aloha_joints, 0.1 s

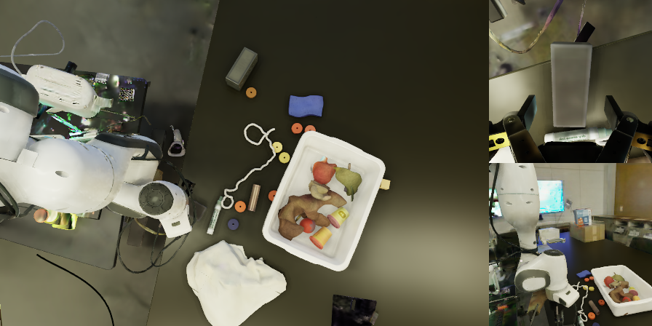R joints -6 28 0 -154 1 182 10, 373 -38 64, -1 1 -100, 30 95 1, 81. Camera 568 -47 1139, -3 15 -99, 98 18 0
[-0.101, 0.490, -0.003, -2.685, 0.015, 3.169, 0.182, 0.92]

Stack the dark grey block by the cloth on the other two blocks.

[-0.099, 0.587, -0.002, -2.645, 0.016, 3.230, 0.184, 0.92]
